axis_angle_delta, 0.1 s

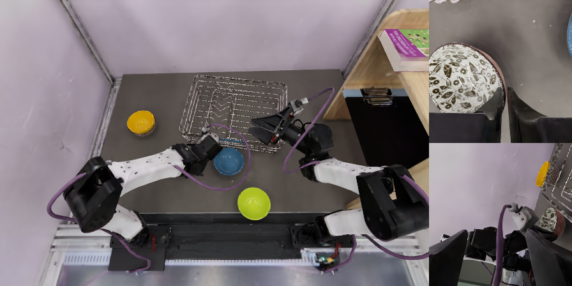R 300 -80 243, 55 82 13, 24 0 -97, 74. L 246 130 57, 56 8 -83, -34 -89 -31, 5. Camera -110 20 854, 49 3 -87, 0 -100 -4

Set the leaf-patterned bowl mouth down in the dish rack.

right rotation: 0.27 -0.96 -0.02 0.1; gripper: 7.4
left position: -1.9 -1.8 6.7; rotation: -0.98 0.06 0.18 15.8; gripper: 0.0
